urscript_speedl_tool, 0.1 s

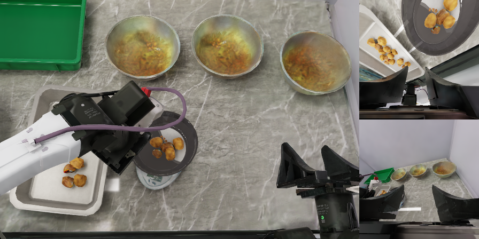R 277 570 177, -4 -4 100, 97 26 5, 82. L -84 728 202, 14 98 17, 77 0 -64, 48. Camera 848, 7 93 37, 100 -8 0

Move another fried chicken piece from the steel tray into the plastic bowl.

speedl(in_tool([0.000, 0.000, 0.000, 0.00, 0.00, 0.00]), a=5) # right
rq_move(0) # right
speedl(in_tool([-0.203, -0.114, 0.074, 0.05, -0.07, -0.01]), a=5) # left
rq_move(104) # left
